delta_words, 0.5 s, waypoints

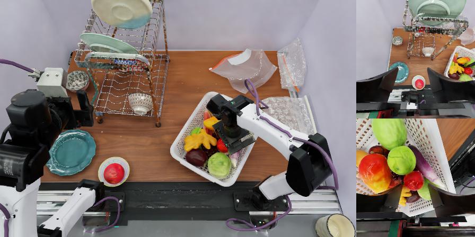R 190 845 368, 26 96 10, 45 -3 -89, 78. L -284 566 355, 0 42 91, 100 1 0, 86. Camera 954, 1 87 49, 100 -1 0

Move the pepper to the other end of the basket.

R right 1 down 23 away 5 ccw 1 tipleft 1 close 1
